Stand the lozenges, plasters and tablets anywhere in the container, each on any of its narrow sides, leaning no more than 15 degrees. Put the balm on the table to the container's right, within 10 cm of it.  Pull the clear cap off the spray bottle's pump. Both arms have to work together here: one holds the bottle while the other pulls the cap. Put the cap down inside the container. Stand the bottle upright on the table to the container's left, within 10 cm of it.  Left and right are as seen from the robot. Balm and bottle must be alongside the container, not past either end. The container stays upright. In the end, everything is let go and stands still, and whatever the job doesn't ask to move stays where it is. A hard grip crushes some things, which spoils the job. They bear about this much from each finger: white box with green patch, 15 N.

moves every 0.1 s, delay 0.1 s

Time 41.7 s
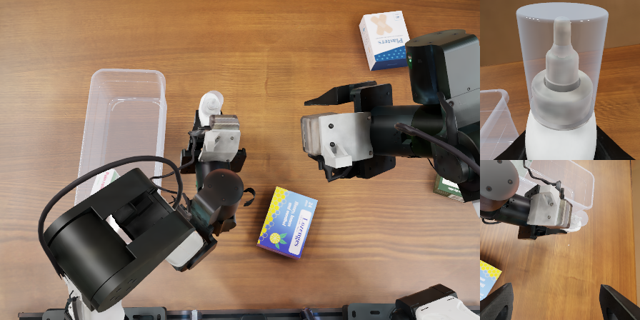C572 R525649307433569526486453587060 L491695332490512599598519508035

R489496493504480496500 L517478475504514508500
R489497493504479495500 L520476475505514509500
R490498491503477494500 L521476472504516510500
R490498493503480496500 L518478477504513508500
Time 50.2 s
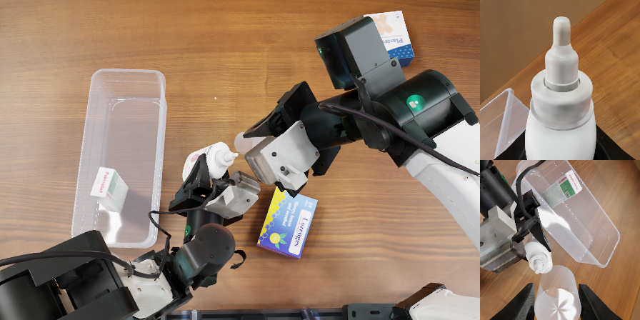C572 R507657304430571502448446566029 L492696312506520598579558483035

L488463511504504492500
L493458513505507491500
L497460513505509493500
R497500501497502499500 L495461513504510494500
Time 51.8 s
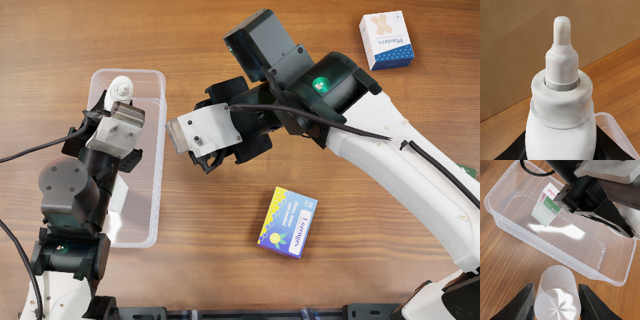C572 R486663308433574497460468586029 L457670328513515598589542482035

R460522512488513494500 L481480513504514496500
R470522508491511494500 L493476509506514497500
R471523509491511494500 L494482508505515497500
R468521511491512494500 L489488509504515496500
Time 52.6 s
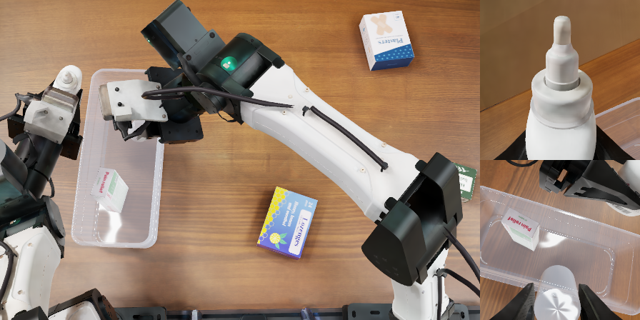C572 R465672316437578496478487597029 L438674334521516596591532475035

R462529508491511493500 L482505509502512496500
R470528503492509493500 L489502507502512496500
R474531502493509493500 L492506507501512496500
R476529502493509494500 L491509508502512495500
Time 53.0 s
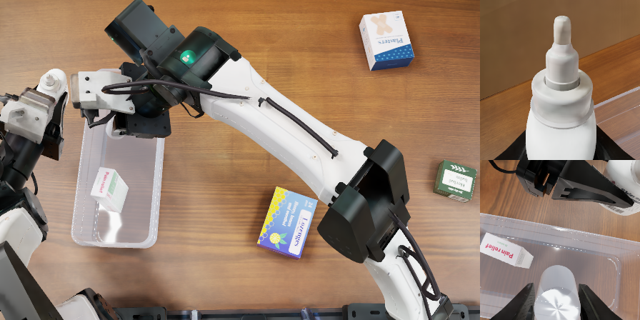C572 R455677319439579494486496599029 L430681336526516595592525470035

R473531502493509494500 L486517508500511494500
R481538499493507492500 L489523507498511492500
R488543497495505492500 L492524506497512491500
R495542496496503491500 L495525506498512491500
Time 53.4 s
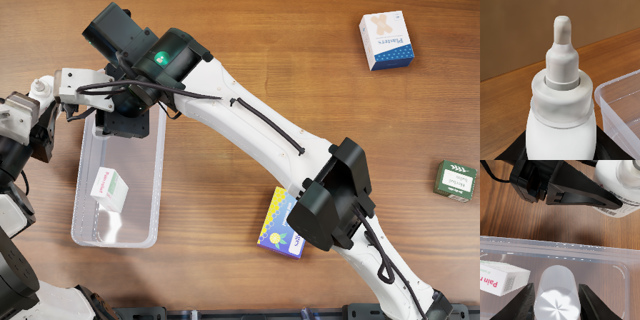C572 R448683321441581493493503600029 L423691338532519593593515465035

R497533496498502493500 L499513504500510494500
R496543496497501492500 L505515501499510494500
R496552496496500490500 L508519499499509493500
R496552495496500490500 L507519499499508493500
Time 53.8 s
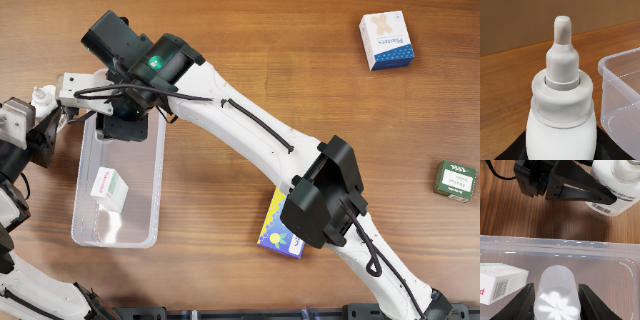C572 R447690321444582493496506600029 L422701338537521590592505461035

R497552494497500490500 L507515498500507495500
R497542494498500492500 L507507500502507497500
R497537494498499493500 L506505500503507498500
R497537495499499493500 L506504500503506498500
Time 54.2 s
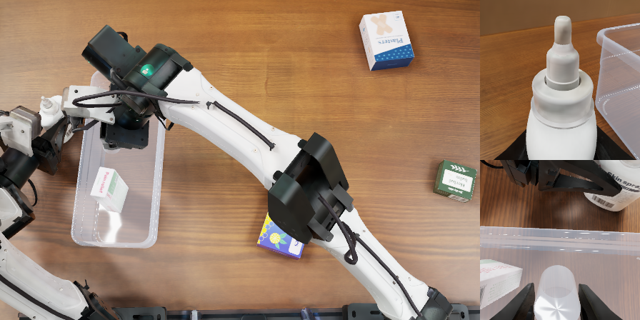C572 R447701322449586489497510599029 L423709337540522589591499459035

R498530494499499494500 L506504500502505498500
R498526493500499495500 L506503500500504498500
R498523494500499496500 L505503500499504497500
R498525493500499496500 L505503500499503497500
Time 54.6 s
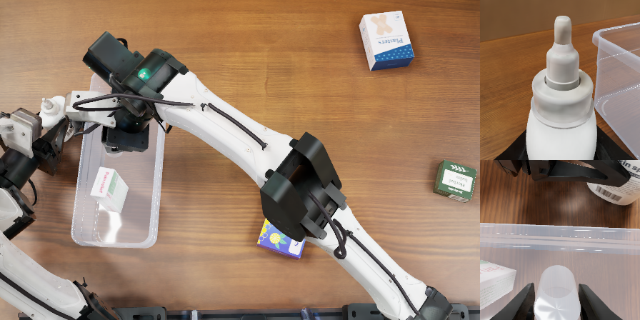C572 R446706322450586489497511599029 L423709337541520589591502458035

R500529492500499495500 L505503500499503497500
R502532490499499494500 L505503500499504497500
R503531490499499494500 L505503500499503497500
R502528490499499494500 L504503499499503498500
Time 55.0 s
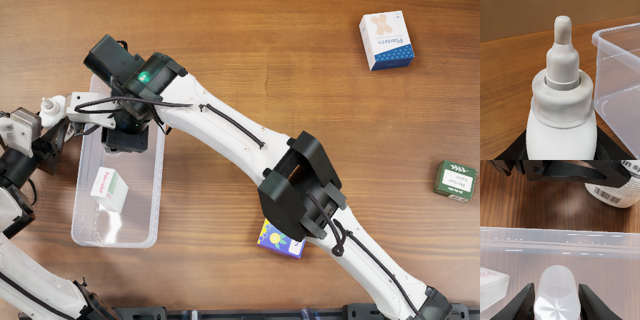C572 R446709323450586489497511599029 L423709337542520588590501457035

R502524490499499494500 L504503499
R502521491499499495500 L503502499
R502521491499499495500 L502502498
R502521490499499495500 L502502498
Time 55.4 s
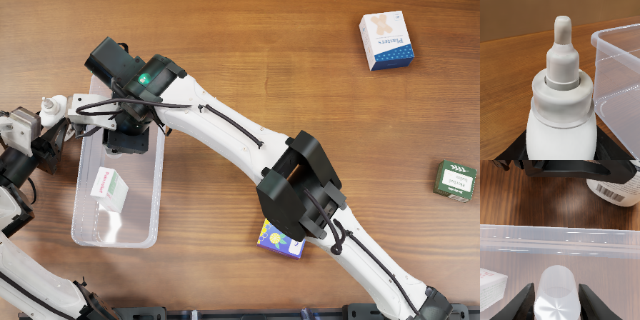C572 R446710323450586489497511599029 L423709338543519588590500456035

R502521490499499495500 L502501499
R502521490499499495500 L502501499
R501516492500499496500 L501501499
R501512495500500497500 L501501499
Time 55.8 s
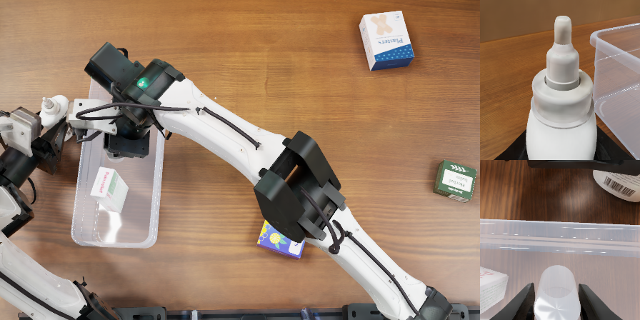C572 R446713321452587488496511599029 L423709337544519588589501455035

R501509498 L501501499
R501506501 L501501499
R501504501
L501501499
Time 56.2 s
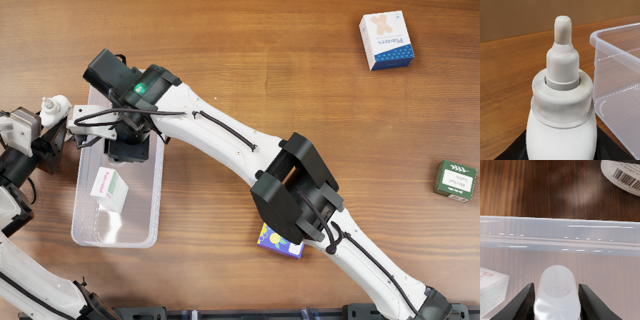C572 R447715320454588488496511599029 L423709337544519588589501455035

hold
hold
hold
R500499500500500500520 L501501499499500499536
R500499500500500500520 L501501499499499499536
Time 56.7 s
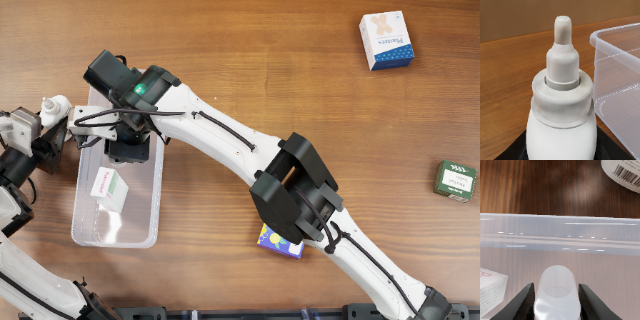C572 R447716320454588488497512599037 L424710337544521587589497455051

R500499500500500500512 L499497500502499501519
L498494502503499502500
L498495502
L499497501
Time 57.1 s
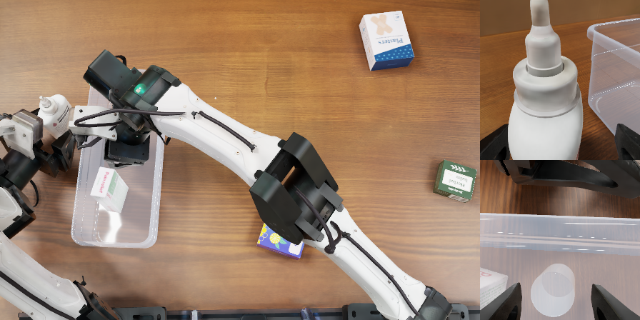C572 R447716320454588488497512599048 L424710337544520587589498455070

R498484502501500501500 L494490494501500501500
R495469504502500503500 L489484488502500502500
R492462506503500505500 L488479487504500504500
R495456504505500507500 L484473488508501508500
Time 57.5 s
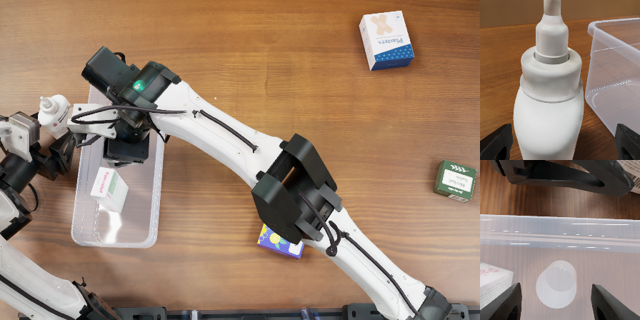C572 R447711320454588488497512599048 L423710334544521587590494456070

R500456500504500506500 L484474488507502508500
R505450497504500506500 L482474489508502509500
R504433498505500509500 L481472489509502510500
R504423498506501510500 L481472488508502510500
